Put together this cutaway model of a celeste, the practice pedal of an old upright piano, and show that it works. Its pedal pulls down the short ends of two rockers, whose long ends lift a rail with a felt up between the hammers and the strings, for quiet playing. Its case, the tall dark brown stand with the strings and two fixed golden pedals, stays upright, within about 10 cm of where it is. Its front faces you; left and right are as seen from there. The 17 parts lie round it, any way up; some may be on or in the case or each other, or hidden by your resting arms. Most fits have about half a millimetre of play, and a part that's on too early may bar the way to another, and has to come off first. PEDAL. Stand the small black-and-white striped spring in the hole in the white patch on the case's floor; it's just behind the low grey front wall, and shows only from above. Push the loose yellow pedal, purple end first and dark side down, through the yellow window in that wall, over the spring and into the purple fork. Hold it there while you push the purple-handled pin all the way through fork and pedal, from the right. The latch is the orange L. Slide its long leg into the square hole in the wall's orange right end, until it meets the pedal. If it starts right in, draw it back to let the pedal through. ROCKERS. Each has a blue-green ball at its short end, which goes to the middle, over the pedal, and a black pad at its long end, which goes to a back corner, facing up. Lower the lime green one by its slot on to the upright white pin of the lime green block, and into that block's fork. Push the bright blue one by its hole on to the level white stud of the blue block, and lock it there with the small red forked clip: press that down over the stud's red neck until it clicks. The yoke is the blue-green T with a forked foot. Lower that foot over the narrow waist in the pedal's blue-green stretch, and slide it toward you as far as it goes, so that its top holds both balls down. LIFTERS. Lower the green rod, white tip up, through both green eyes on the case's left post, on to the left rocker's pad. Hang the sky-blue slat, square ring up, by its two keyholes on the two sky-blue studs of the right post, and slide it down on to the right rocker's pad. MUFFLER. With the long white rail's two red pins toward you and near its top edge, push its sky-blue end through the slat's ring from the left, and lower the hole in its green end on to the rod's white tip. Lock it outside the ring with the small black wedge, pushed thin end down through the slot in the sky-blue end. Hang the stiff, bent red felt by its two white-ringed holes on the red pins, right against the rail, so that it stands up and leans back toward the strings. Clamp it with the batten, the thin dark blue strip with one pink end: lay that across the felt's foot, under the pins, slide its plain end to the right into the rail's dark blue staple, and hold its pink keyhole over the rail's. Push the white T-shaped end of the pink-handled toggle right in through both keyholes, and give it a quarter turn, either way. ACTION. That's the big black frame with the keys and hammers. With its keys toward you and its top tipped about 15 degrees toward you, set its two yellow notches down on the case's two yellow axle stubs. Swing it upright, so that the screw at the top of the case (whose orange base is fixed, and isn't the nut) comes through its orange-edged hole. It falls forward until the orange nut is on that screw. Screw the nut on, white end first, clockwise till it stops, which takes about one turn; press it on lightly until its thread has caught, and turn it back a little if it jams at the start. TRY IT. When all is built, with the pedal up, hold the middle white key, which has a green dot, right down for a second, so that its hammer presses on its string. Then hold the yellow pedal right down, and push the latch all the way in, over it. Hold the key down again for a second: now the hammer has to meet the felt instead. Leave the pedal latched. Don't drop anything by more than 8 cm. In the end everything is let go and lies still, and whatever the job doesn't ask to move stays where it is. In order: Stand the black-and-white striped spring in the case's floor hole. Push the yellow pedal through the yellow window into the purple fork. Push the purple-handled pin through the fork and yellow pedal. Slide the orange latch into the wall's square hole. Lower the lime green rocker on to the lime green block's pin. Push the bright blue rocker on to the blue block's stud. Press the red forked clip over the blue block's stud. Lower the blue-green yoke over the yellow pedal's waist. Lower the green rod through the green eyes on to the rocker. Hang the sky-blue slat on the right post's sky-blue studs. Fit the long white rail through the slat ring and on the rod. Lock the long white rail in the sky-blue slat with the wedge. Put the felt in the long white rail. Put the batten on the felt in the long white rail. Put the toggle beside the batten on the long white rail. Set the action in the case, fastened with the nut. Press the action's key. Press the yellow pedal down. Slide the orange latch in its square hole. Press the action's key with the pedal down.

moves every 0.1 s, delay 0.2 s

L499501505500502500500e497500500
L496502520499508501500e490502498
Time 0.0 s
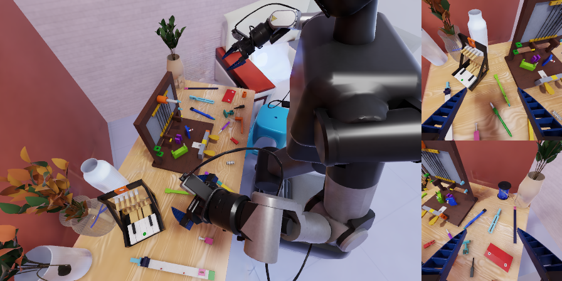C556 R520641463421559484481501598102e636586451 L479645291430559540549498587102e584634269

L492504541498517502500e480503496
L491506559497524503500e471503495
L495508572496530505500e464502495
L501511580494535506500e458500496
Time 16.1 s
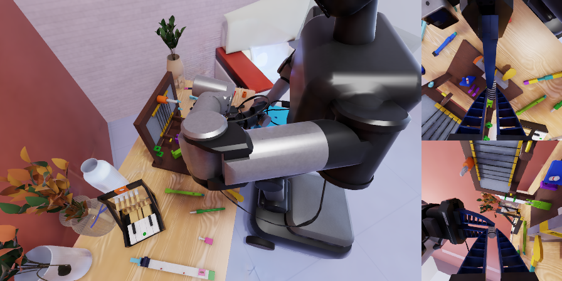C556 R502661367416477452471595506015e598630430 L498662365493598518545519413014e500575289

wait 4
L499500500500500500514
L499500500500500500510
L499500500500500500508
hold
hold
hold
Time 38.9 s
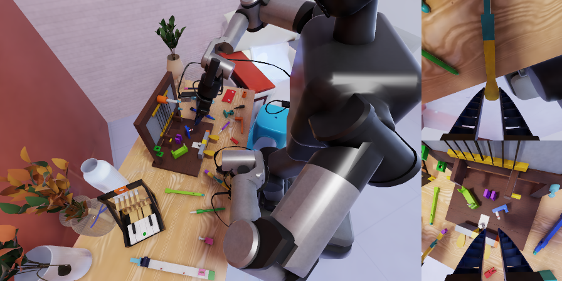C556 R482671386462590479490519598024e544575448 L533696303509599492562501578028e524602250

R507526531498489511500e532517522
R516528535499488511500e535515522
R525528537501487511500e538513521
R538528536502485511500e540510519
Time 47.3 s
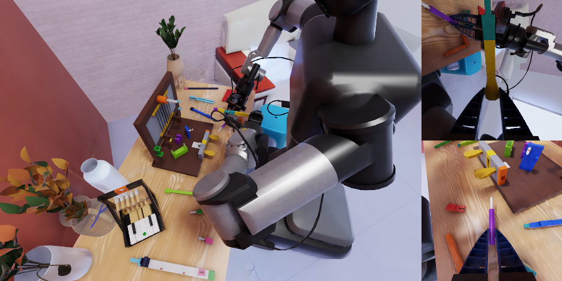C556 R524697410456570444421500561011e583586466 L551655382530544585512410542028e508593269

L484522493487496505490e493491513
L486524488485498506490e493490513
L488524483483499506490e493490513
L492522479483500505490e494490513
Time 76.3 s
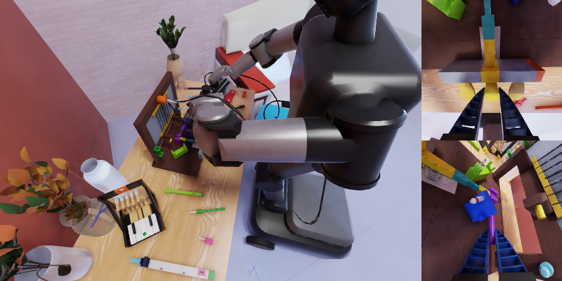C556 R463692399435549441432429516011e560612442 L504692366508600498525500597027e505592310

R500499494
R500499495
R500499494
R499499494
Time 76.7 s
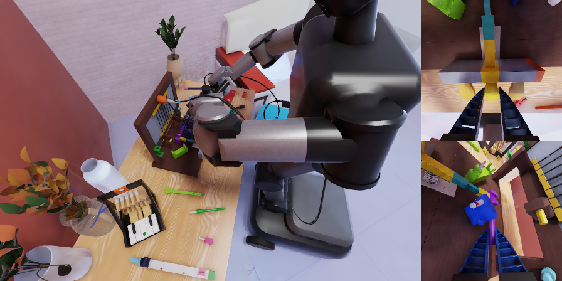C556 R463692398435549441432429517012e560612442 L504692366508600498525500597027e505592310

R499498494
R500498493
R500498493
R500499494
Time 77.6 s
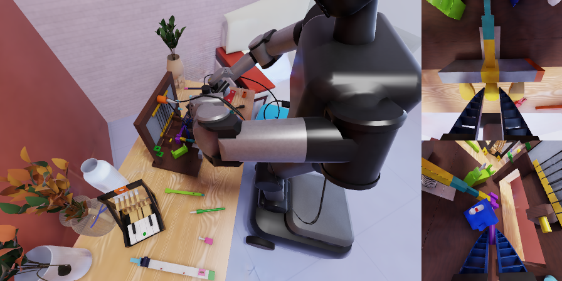C556 R462692395435549442432429517012e560612441 L504692366508600498525500597027e505592310

R500499498
hold
hold
R500500499500500500514 L500500500500500500514
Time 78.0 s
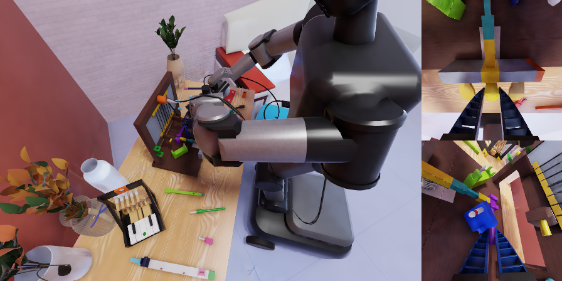C556 R462691394435548441432429517012e560612441 L504692366508600498525500597027e505592310

R500500499500500500508 L500500500500500500508
R500501502 L500500500500500500506
R500501505
R500501504
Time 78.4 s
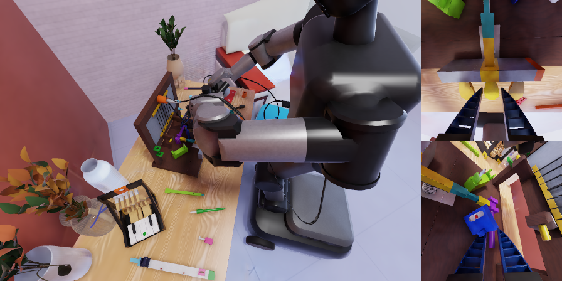C556 R462691393436548440432429517021e560612441 L504691366508600498525499597036e505592310

R500501503
R503499503 L498496500
R506497506 L498492500
R508497507 L498490500
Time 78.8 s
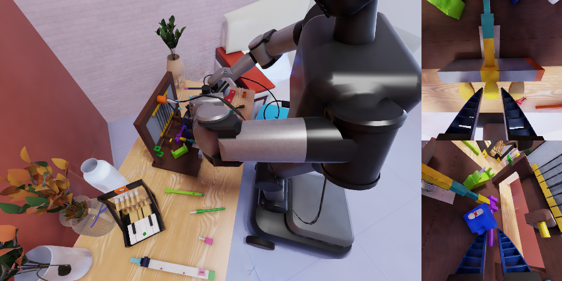C556 R462691394435548441432429517020e560612442 L504691366508600498525500597036e505592310

R507497506 L497490499
R505496505 L498491499
R504496506 L498492499
R504497505 L498494499
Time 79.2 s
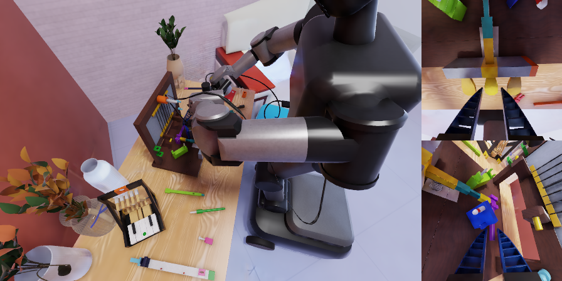C556 R465689396435548441432429516020e562611445 L504688366508600498526499597036e505590310

R504498504 L498494499
R503498503 L498494499
R503498504 L498494500
R503497504 L498495499
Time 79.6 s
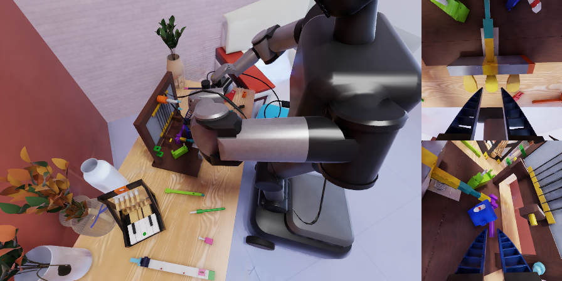C556 R466688397436548441432429516020e564609447 L504686366508600498526499597036e504589309

R503497504 L498495499
R503498504 L498494499
R503498504 L498494500
R503498503 L498495499
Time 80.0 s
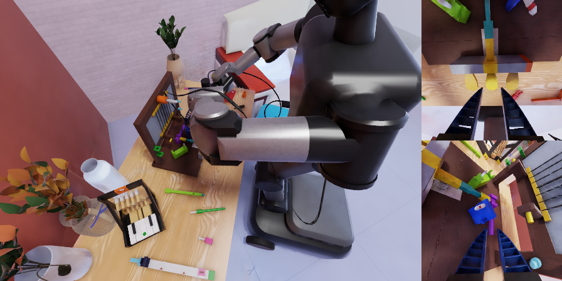C556 R467687399435548441432429517020e565609448 L503684366508600498526499597036e504588309

R502498503 L498495499
R503498504 L498494499
R503497504 L498494499
R503498504 L498495499
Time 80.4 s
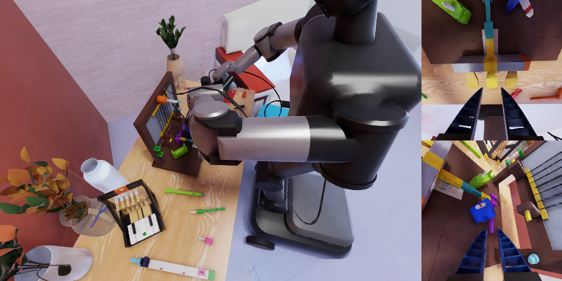C556 R469686400435548441432429517020e566608449 L503682366508600498526499597036e503587309

R501499502 L499497499
R501499501 L499498499
hold
hold
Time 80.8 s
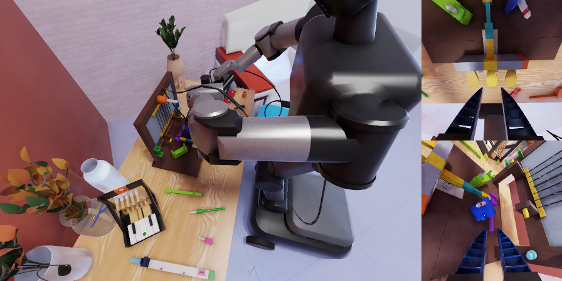C556 R469686400435548441432429517020e567607450 L503681366508600498526499597036e503586308

hold
hold
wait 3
R503500501501498499539 L497500495500500501524
R505500501502496498539 L494499490500499502524
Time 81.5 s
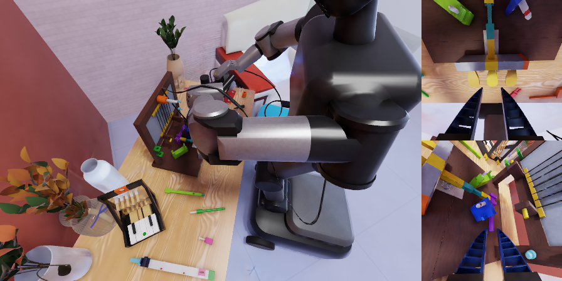C556 R470686401435548441432429517020e567607451 L503680366508600498525500597036e503585308

R506499501502494498527 L492500487501499502514
R506498500502494499508 L492500486501499502500
R507499502502495499500 L493501486
R507499501502495498500 L493501486500499502500
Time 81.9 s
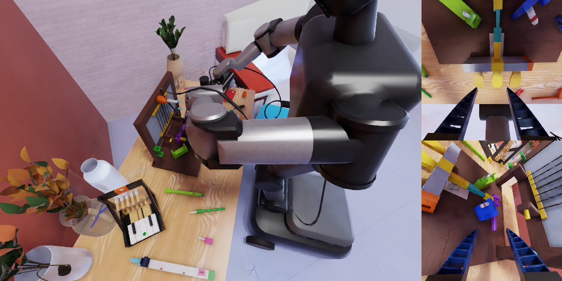C556 R472685401440551439429431512058e566604452 L500679363506600500524499597059e502584304

R507499500502495498500 L493501486501499502500
R505498500502495499500 L495501488
R506499500502495499500 L495502488500498501500
R506499501502495499500 L494503487500499502500
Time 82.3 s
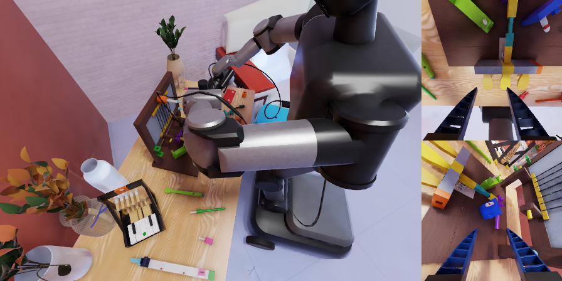C556 R475685402445554436427432507059e565602453 L497679357503600501523499597059e501583298

R507499502502495498500 L494503485500499502500
R506499502502495498500 L494503486501499502500
R506499502502495499500 L494503486501499502500
R507500502502495498500 L494503485500498502500
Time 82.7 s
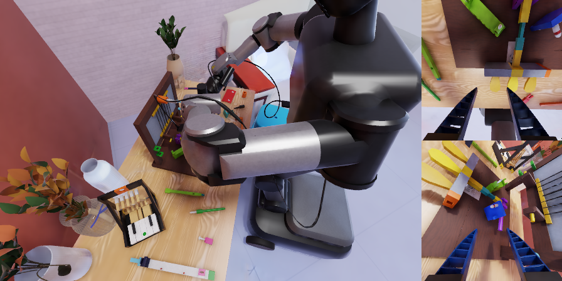C556 R477685401450556434425434501059e563599454 L495679353501600501521499598059e501582294

R507500502502495498500 L494503486500498502500
R504499502502496499500 L495503489
R505499502502496499500 L495503488500500502500
R507499502502495498500 L494504487501500502500
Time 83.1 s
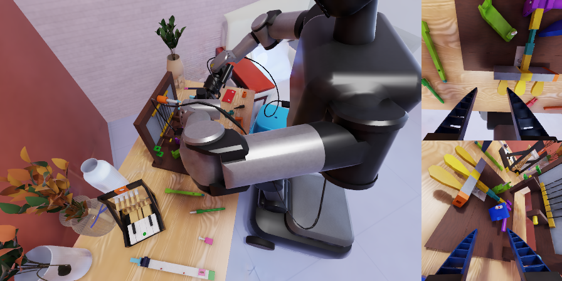C556 R480685402456559432423436494059e562597454 L492679348497600502518498598059e501581288

R507499502502495498500 L494504485500499502500
R506499503502495499500 L494504485500499502500
R506500503502495499500 L494504486500499502500
R507500503502495498500 L494505485500499502500
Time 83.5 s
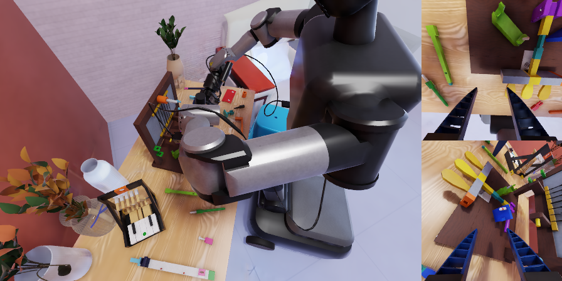C556 R483684402462561431422438488059e561595455 L489680343494600503518498598059e501580284

R507499502502495498500 L494505486500499502500
R505499502502495499500 L496504488
R505499502502495499500 L496504488500499501500
R506500502502495498500 L495505487
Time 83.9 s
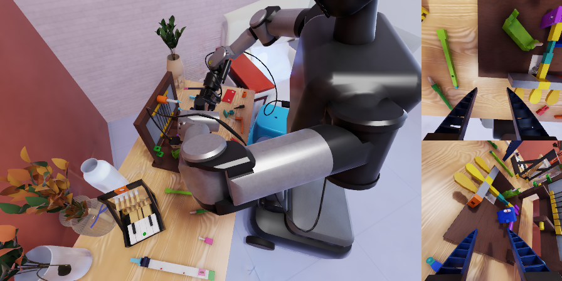C556 R486684403468563430422440482059e559593454 L486681338491600504516498599059e501580280

R507499502502495498500 L494506485500499502500
R506499502502495498500 L494505486
R507499502502495498500 L495505486500499502500
R507500502502495499500 L494505486
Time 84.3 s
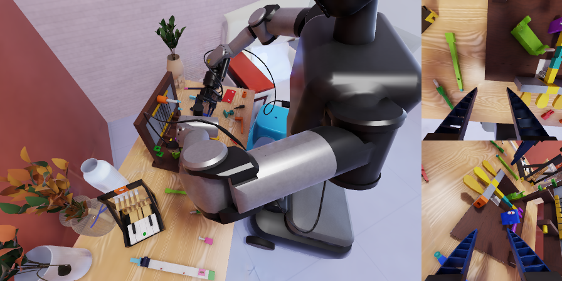C556 R489684404474566429421443476059e558592454 L483682333488599504515498599059e502579276

R507500502502495499500 L495506485500500502500
R505500503502496499500 L495505488
R505499502502496498500 L497505488500499501500
R507499502502495498500 L495506488500499502500
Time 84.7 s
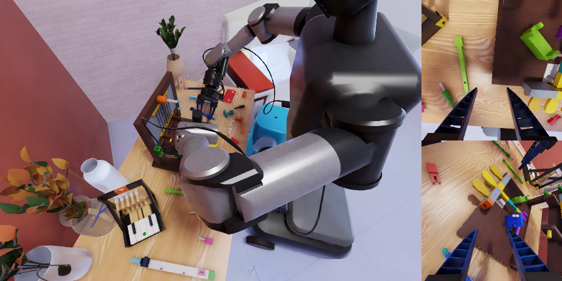C556 R492684404480568429422445470059e557590454 L480683328485599504514498599059e503579272

R507499502502495499500 L494507485
R507500502502495498500 L495507486499500501500
R508500502502495498500 L494506485499499502500
R506499502502495499500 L494507486
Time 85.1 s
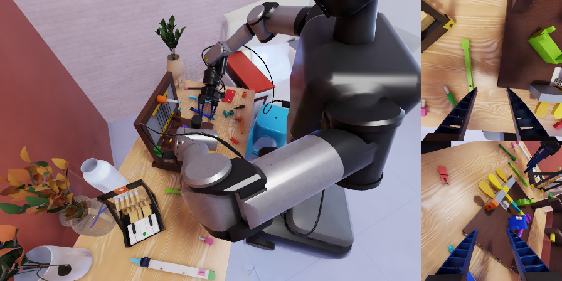C556 R494683405486570429422448464059e555589454 L478685324483598505514498599059e504579269

R507499502502495498500 L495507486500499502500
R506499502502495499500 L495506488
R506500502502495499500 L497507488
R507500502502495498500 L495507487499500501500
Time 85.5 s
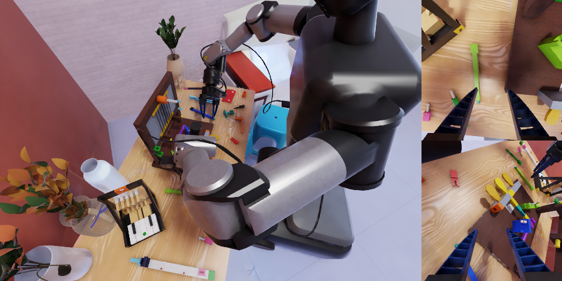C556 R497683405493571430424451458059e554588453 L475686319480598504512498599059e505580266

R507500502502495498500 L494508485499500502500
R507500502502495498500 L494508486
R508500502502495498500 L495509485499499502500
R507499502502495498500 L494509485
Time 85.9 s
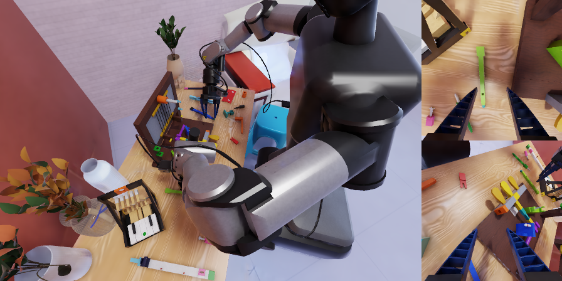C556 R500683406499573432425454452059e553587452 L473688315478597504513499599059e506580264

R507499502502495498500 L495509486499500501500
R505500501502496499500 L495507487
R509500502502494498500 L499504492
R514499503503492497500 L501502496
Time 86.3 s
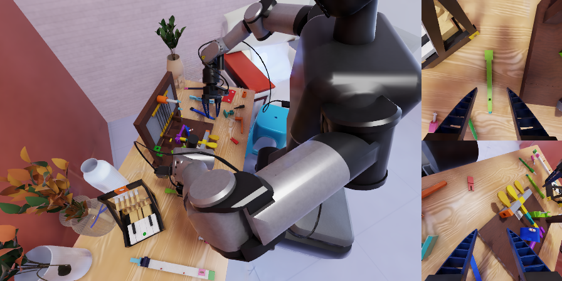C556 R503683406505574433427457447059e552586452 L470691311475597503512500599059e507581263

R514500504503491497500 L501502498e502505497
R514499503503491497500 L501502499e502505497
R508500502503494498500 L501502499
R509499502502494498500 L500501498
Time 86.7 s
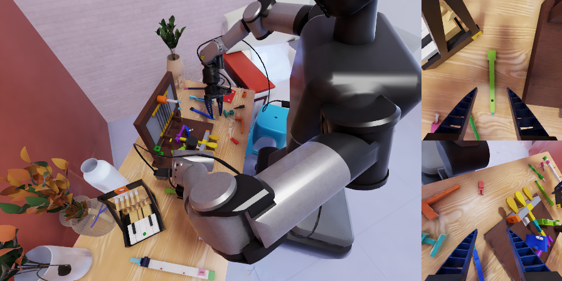C556 R509683408515576437432462438059e550585451 L470691309475597503512500599059e508582262

R513500503503492497500
R515500504503492497500
R514500503503492497500
R511500503503493498500
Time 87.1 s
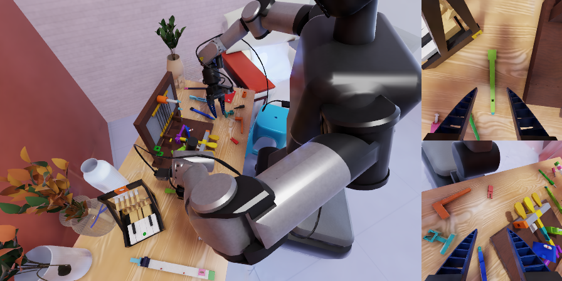C556 R513683409523578441436467430059e548584450 L470692309475597503512500599059e508582262

R511500502503493498500
R514500503503492497500
R515501503503492497500
R514501503503492497500
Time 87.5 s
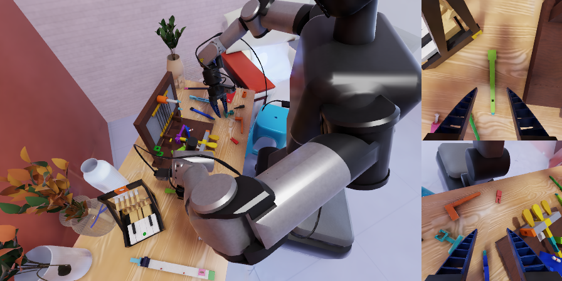C556 R518683410531579447442472423059e547583449 L470692309475597503512500599059e508582261

R512500503503493498500
R511500503503493498500
R513500504503492497500
R515501504504490496500
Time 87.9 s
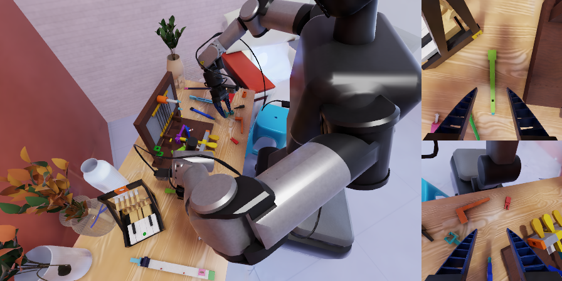C556 R523683411538579453448476418059e546582448 L470692309475597503512500599059e508582261

R514501504504491496500
R513501504504490496500e496506494
R514502506505488495500e494508491
R512502502504489495500
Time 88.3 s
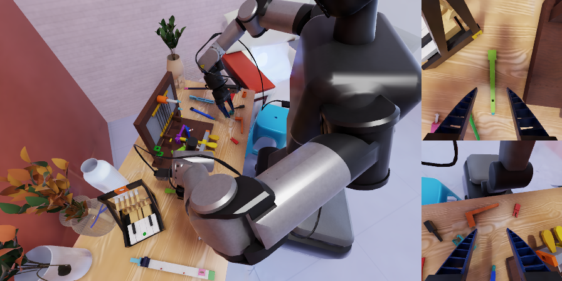C556 R529684413548580464459484410059e544582446 L470692309475597503512500599059e508582261

R509505505505489495500
R506506508505489494500
R505506507505489494500
R502504505504494497500
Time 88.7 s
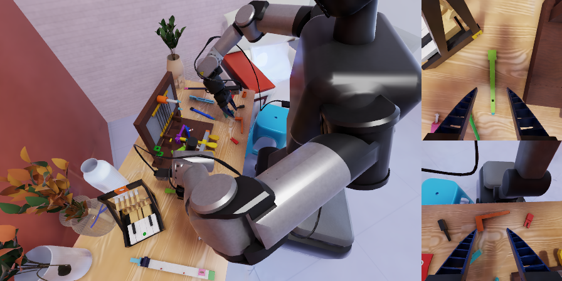C556 R534685415559577477473492404059e541585441 L470692309475597503512500599059e508582261

R500504504502497499500
R499505506502497499500
R501506505502497498500
R502507505501497498500
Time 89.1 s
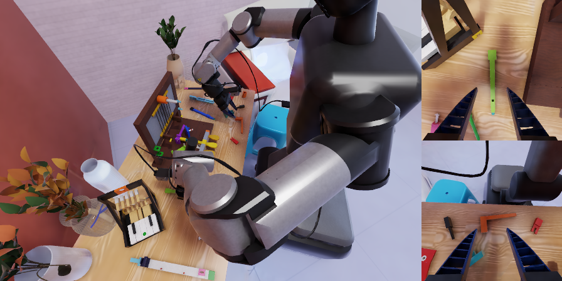C556 R535687417564575485481497402059e538588436 L470692309475597503512500599059e508582261

R502506505501498498500
R502505505502498498500
R501505505502498498500
R501504504
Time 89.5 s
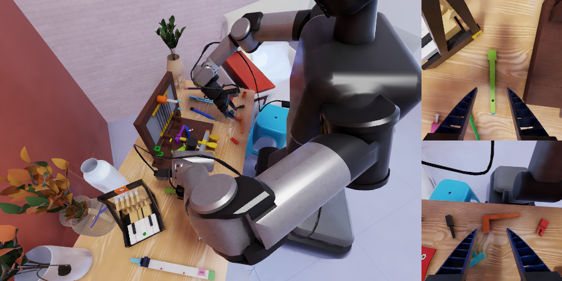C556 R536690418566574488484499401059e537591432 L470692309475597503512500599059e508582261

R501504504501498499500
R502504504501497498500
R502504504501498498500
R501504504501498499500
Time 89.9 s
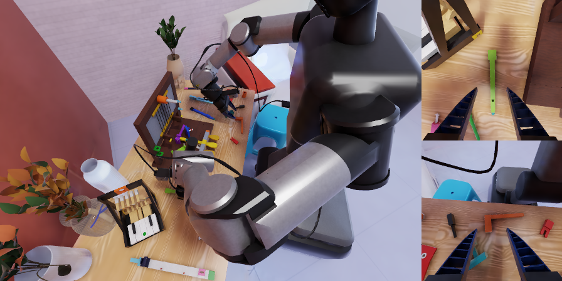C556 R536691419568573490486500401059e536594429 L470692309475597503512500599059e508582261

R501504505
R502504504501498498500
R502504504502498498500
R500504505503498499500
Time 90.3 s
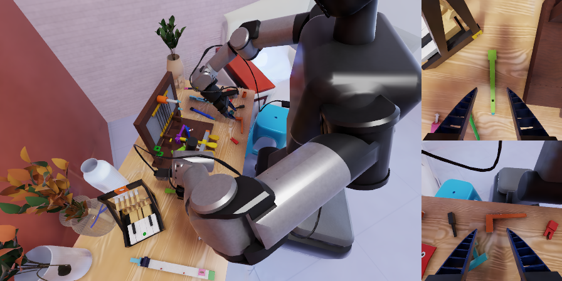C556 R536693420569572492488500401059e536597426 L470692309475597503512500599059e508582261

R499501504
R499500503
R498499502
R499499501
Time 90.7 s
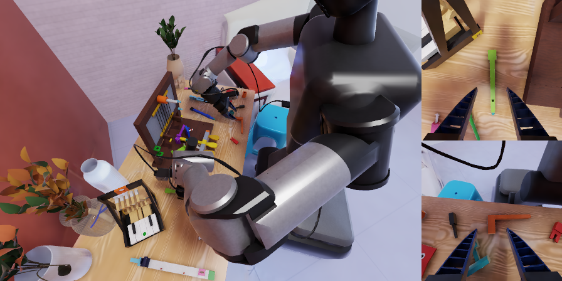C556 R537694421570571494490502401059e536599422 L470692309475597503512500599059e508582261

R499498501
R499499501
R498500501
hold
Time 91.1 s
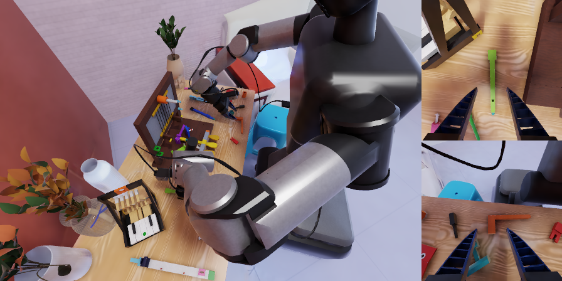C556 R537694421571571494490502401059e535599422 L470692309475597503512500599059e508582261

hold
hold
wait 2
R504505500500499500475
R507510500500499500475
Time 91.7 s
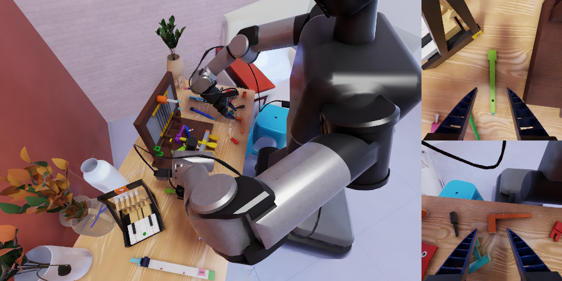C556 R536694421570571495490503401059e535599421 L470692309475597503512500599059e508582261

R510512500500500499485
R509512500
R508511500
R506509500
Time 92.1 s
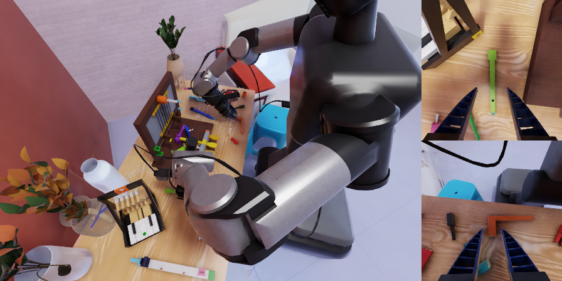C556 R539698421571571495491502400035e536601421 L470692309475597503512500599059e508582261

R506507500
R506507500e507506507
R507507501e507507507
R506506492498502500500
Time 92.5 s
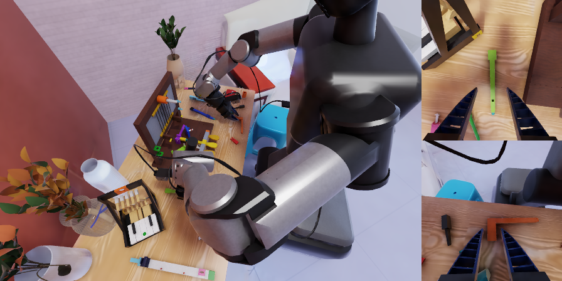C556 R541701422571571497492504400035e537603421 L470692309475597503512500599059e508582261

R504504498
R501502500500500500465
R500501500500500500465
R500501500500500500478
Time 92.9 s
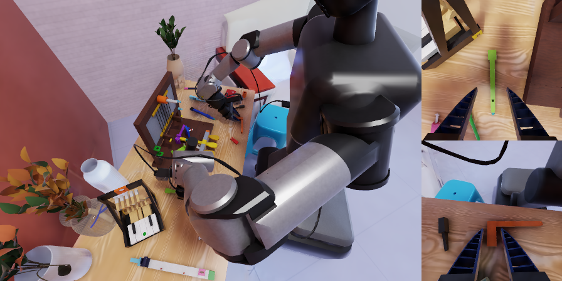C556 R543702421571570496491503400028e539605422 L470692309475597503512500599059e508582261

R501501500500500500483
R501501500500500500483
R500501500500500501483
R500495500
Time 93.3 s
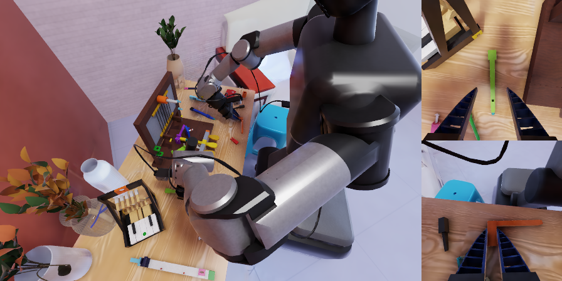C556 R543703421571570496491503400017e539605422 L470692309475597503512500599059e508582261

R499489500
R498484501
R498484500
R498489500
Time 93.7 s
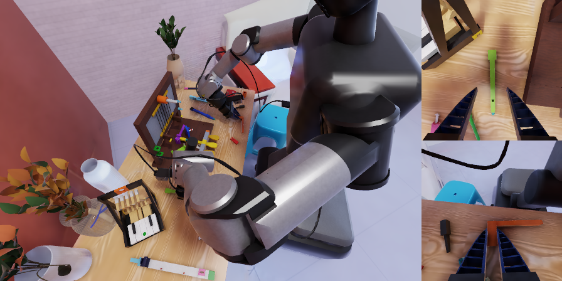C556 R544700421571571496491503400017e539601426 L470692309475597503512500599059e508582261

R498495500
R498498499
R498499499
R498499499
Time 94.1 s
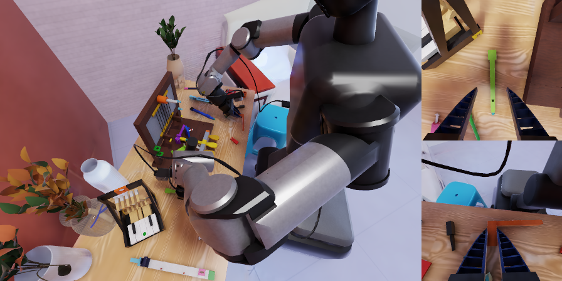C556 R544697421571571496491503400017e539598430 L470692309475597503512500599059e508582261

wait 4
R500500499498500500490e501500501
R501500498494501501490e504499508
R503501498489503503490e508496518
R504500496484505506490e513492527
R502497495481506509490e518488534
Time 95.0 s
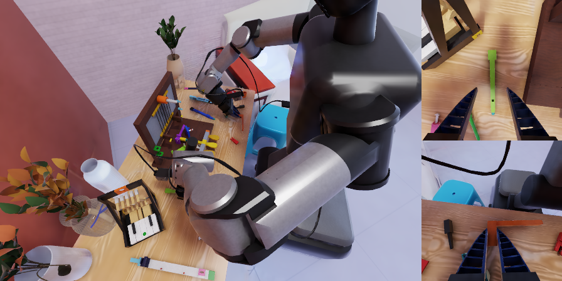C556 R543696420570571493491499400017e539597431 L470692309475597503512500599059e508582261

R498493496478506512490e524486538
R494488497478507516490e529483539
R488482501479509519490e534478541
R484476505481509522490e538474538
